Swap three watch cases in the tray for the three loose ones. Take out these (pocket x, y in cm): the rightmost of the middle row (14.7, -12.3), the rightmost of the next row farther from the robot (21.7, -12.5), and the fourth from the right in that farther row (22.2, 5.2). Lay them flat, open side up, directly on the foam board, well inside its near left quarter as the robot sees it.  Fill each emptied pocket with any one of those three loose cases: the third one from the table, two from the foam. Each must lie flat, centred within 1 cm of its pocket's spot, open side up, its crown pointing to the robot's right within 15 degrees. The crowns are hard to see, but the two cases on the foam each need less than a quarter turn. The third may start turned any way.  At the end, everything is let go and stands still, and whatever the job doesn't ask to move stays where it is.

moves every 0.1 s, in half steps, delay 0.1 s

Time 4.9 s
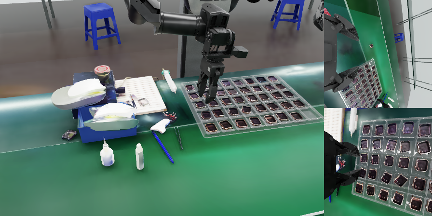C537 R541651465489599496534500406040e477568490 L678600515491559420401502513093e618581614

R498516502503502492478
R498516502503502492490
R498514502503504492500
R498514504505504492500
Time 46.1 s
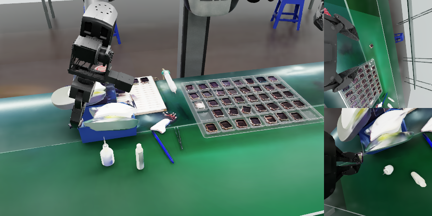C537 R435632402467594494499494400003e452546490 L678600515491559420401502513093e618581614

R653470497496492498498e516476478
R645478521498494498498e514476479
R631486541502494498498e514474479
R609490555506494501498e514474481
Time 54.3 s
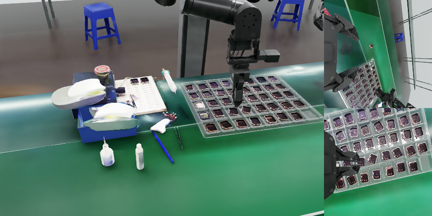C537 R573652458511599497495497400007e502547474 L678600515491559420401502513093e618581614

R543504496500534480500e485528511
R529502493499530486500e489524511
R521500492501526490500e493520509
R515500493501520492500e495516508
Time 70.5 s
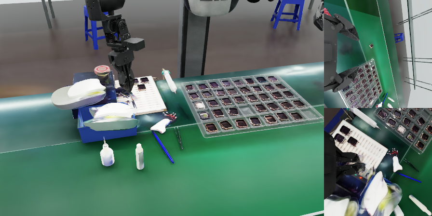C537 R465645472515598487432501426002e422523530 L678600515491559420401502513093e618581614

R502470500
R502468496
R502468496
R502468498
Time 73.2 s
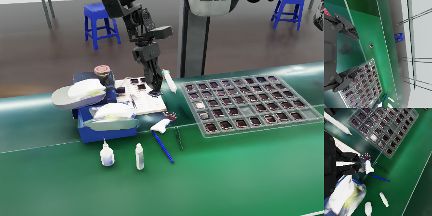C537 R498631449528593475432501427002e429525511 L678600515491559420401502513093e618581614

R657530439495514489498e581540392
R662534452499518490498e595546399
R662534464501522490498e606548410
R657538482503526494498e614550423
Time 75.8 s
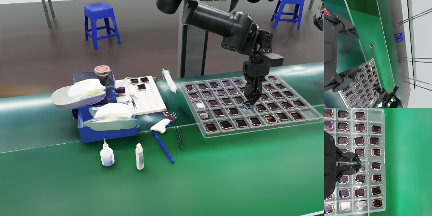C537 R587652461504598480402500481002e505554478 L678600515491559420401502513093e618581614

R500522502
R500522500
R502524498
R500518500
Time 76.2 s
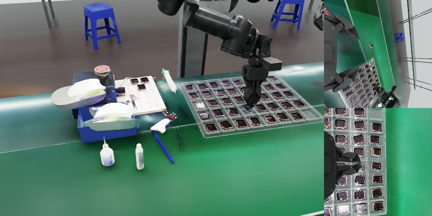C537 R587657462504598480402500481002e506556479 L678600515491559420401502513093e618581614

R500512502
R502510498e499516510
R500508500500500500514e499514508
R500502502500502500506
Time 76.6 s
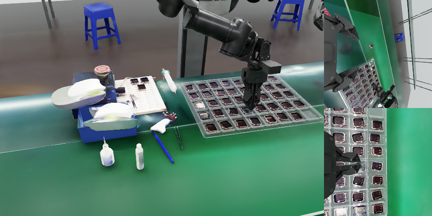C537 R587659461504598480402500481003e507557480 L678600515491559420401502513093e618581614

hold
R504502502
R504502502
R504500502
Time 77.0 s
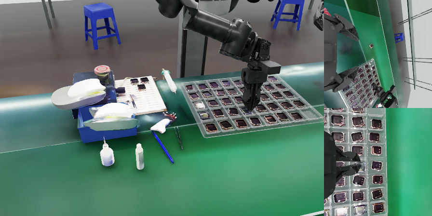C537 R587659461503598479402500482005e507558480 L678600515491559420401502513093e618581614

R504500502
R502490502
R502478502
R502468500
R501464492
R497466490
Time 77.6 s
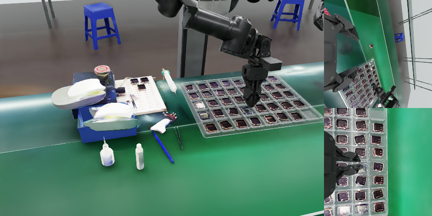C537 R587656463504598480402500480005e506557480 L678600515491559420401502513093e618581614

R497476490
R497474490498500500540
R497468492500500500540
R499464492500502500540
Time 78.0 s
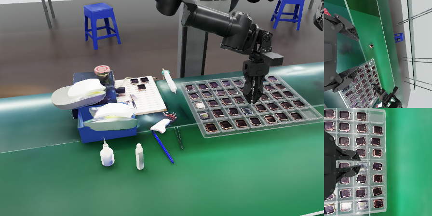C537 R587651463505598480402501480023e505555479 L678600515491559420401502513093e618581614

R499464490498502502540
R499464492498502502540
R499466492498502500538
R497478490498502500524
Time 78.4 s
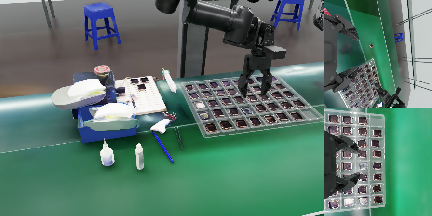C537 R588645463504598480402500480074e504553477 L678600515491559420401502513093e618581614

R497490492500500500512
R497496494
R497496492
R497496490
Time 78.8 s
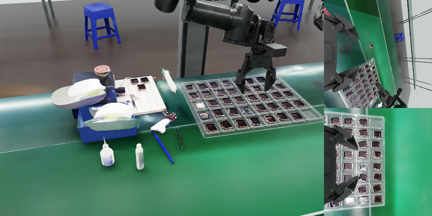C537 R588644463505598480402500480092e503552477 L678600515491559420401502513093e618581614

R497496490
R497496494
R498498498
hold
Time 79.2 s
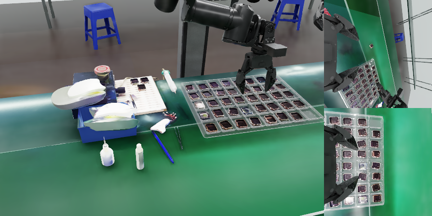C537 R587644462504598480402500480092e503552477 L678600515491559420401502513093e618581614

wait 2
R488488497e486494497
R459458492e453480487
R425422484e415462483
R411400485e397452486
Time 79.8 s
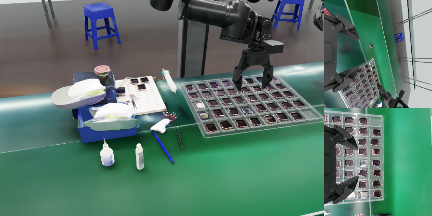C537 R581638461504598480402500480092e497550475 L678600515491559420401502513093e618581614

R416402492e402452492
R444430498e434466499
R476468500e472486501
R496494502
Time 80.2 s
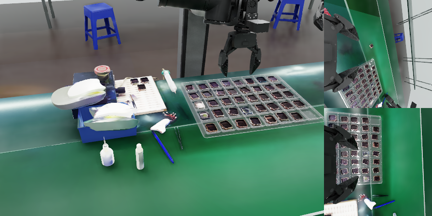C537 R567623459504598480402500481092e481542474 L678600515491559420401502513093e618581614

hold
hold
hold
hold
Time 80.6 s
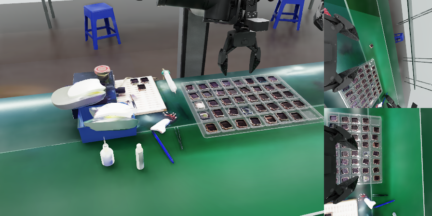C537 R567622459504598480402500480092e480542474 L678600515491559420401502513093e618581614

hold
hold
hold
hold
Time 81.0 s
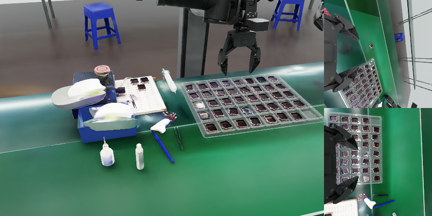C537 R567622460504598480402500480092e480542474 L678600515491559420401502513093e618581614

hold
hold
hold
hold
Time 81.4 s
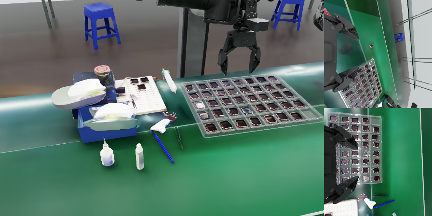C537 R567622460504598480402500480092e480542474 L678600515491559420401502513093e618581614

done
